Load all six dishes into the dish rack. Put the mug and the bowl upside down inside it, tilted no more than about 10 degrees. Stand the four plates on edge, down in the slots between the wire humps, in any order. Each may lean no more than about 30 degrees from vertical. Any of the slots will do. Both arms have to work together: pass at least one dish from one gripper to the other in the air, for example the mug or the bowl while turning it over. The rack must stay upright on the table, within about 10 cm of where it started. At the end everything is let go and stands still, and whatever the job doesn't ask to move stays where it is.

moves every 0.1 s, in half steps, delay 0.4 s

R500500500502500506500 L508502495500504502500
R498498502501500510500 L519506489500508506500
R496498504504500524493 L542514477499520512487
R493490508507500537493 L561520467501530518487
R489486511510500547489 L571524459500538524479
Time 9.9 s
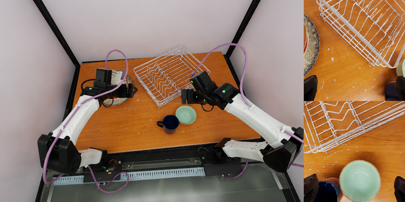C559 R545667359483582555598513512089 L467669371549568554587462468089

R483478515512498553493 L574524458502540528487
R477478514513496545495 L555514470504530522492
R475478516513494545493 L554506474508530523488
R473476516512494549494 L556500476510532521488
R477476516511496543500 L551494484511528519492
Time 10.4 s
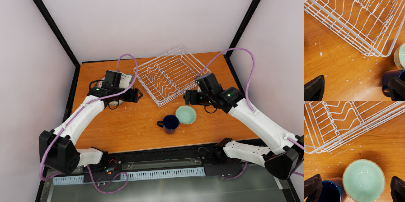C559 R546669359473579555596526510079 L477673365551573544584467456068

R479472516512496547494 L560500477509532519490
R475468514514494549494 L560502475508532521491
R479472512513496545495 L552498480509528517494
R481468513512494547493 L558500474509532519500
R479462512514492551493 L560502471509534519500
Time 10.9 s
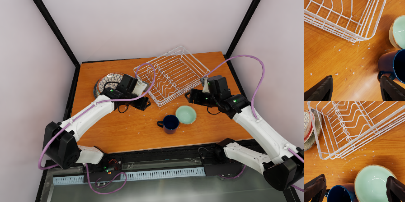C559 R546669360456569558588547511070 L489679356549581533577478439051

R483466511513494545500 L554500478509530517500
R483466507512492547494 L556502474507530517500
R481460507514490545495 L548502478507526517500
R485462507514492545500 L546498482507526515500
R488464505513492533500 L533494489507518509500
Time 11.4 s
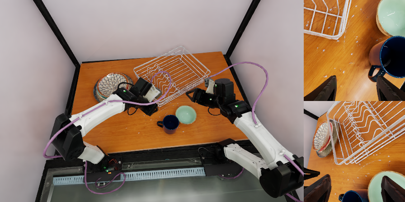C559 R545668362442555560574566512059 L500683350545586524565487425044

R488458503515492539500 L525494492506516506500
R492454505516492545500 L523492494506514506500
R496462504513492539500 L520490498506512504500
R498458502513490545500 L518488501506508502500
R498448500516490547500 L510484503506506500500
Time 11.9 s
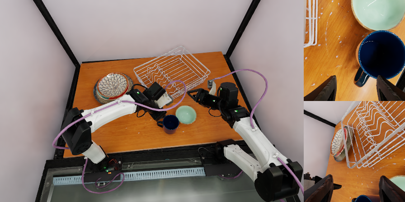C559 R545667362431539561558580514054 L509686343540590518553493416044

R498454498515490541500 L508482507504504500500
R498454494515490537500 L509482507504504498500
R499446492517490535500 L509482507
R505452490515490535500 L508486507
R505462490511490533500 L504492502
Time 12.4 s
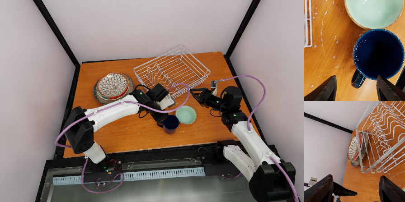C559 R546666364425521562538591516054 L510687342538591517550495414044

R505462490512490527500
R499466490511492519500
R499470492511494511500
R497474492509496507500
R498484494508496505500
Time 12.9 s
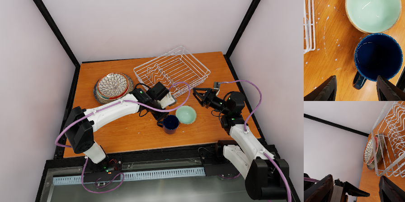C559 R548662363421503561519596520054 L511685343539590518549496413044

R498490496506496502500
R498494496
R500494498
hold
hold
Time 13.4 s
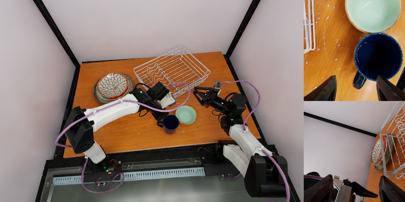C559 R548658362420496560513596523054 L511685343539590518549496413044

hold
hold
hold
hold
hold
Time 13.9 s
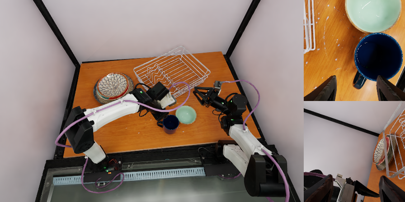C559 R547657362419494558512596526054 L511685343539590518549496413044

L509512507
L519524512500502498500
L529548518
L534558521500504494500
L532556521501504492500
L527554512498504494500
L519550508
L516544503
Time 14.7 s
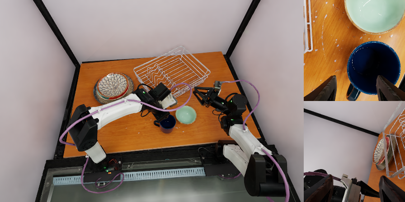C559 R547657362419495558512596526054 L513689345537591517549496413044

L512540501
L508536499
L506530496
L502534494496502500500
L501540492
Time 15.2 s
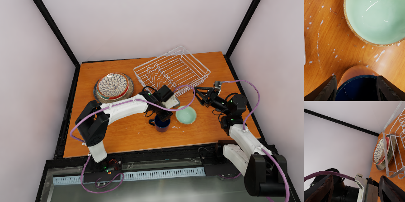C559 R547657362419495558512596526054 L517697348539591517548496413044

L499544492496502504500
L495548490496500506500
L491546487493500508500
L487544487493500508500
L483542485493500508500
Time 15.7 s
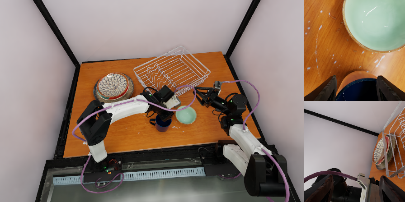C559 R547658362419495558512596525054 L519698349541589518548495412044

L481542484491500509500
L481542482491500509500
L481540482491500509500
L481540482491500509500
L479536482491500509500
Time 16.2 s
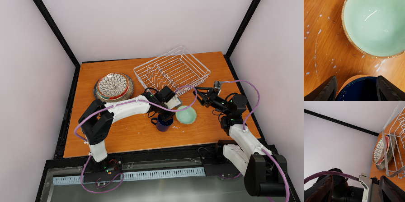C559 R547658362419495558512596525054 L521698349542589518547496412044

L481530482491500509500
L498498494
L519464512505500488500
L521460514507500487500
L521460516507500487500
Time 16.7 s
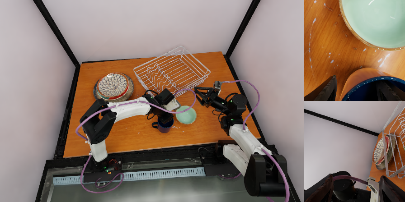C559 R547658362419495558512596525054 L517706347537592515548495412044

L500500500500500500500
L500500500
L498504498
L496504500
L498502500
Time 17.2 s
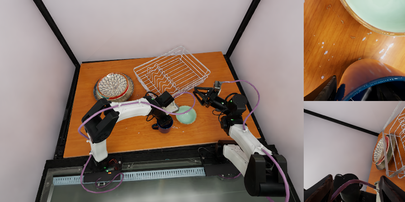C559 R547658362419495558512596525054 L516708345534593512547494412044

L500502500
L500500500500500500500
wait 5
L492496501500496502500
L486494503500490502500
L475488506500484504500
L469486508502482506500
L465484507502482506500
L463488507501482508500
L463494507501482508500
L461500509501482510500
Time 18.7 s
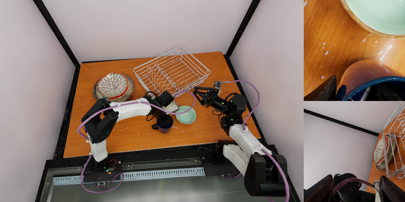C559 R547658362419495558512596525054 L516707345534593512549493413044

L459500509501482510500
L457500509499482510500
L461504507499486510500
L467506505499490508500
L472510504499492508500
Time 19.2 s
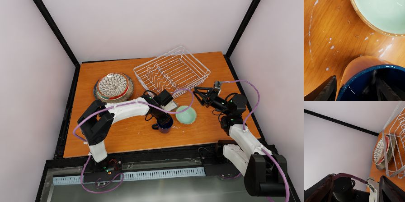C559 R547658362419495558512596525054 L514704346533593515555494417044

L476510504501494508500
L476510504501494508500
L476510504501494508500
L478508502500494506500
L482508501500496506500
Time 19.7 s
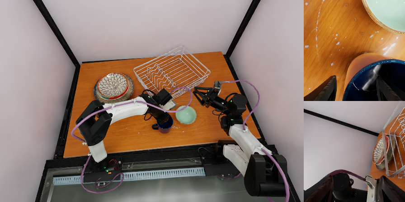C559 R547658362419495558512596525054 L512703346532593516558494419044

L488506499
L496504498
hold
hold
hold
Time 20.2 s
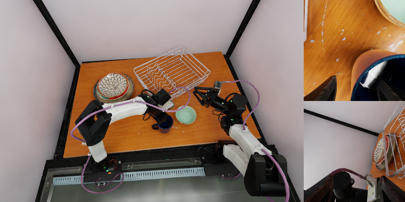C559 R547658362419495558512596525054 L509704347529594517561496421044

hold
L502500498500500498460
L502500498500500498460
L502500498500500498473
L504498500500500498494
L504498500500502498494
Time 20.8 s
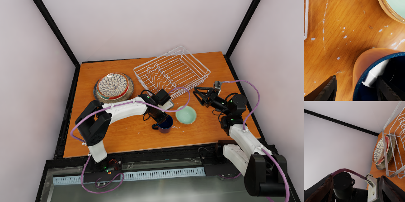C559 R547658362419495558512596525054 L509704347528594517561497421036

L504498500500500498494
R494498498 L506486502
R490498497502498502500 L508474503502500496494
R486496495502496502500 L511446507501500492494
R482496497502494502500 L513418511499500488494
R484496495 L516392523494496477494
R488498497 L523372536489492465494
R494496500 L519370542482488454494
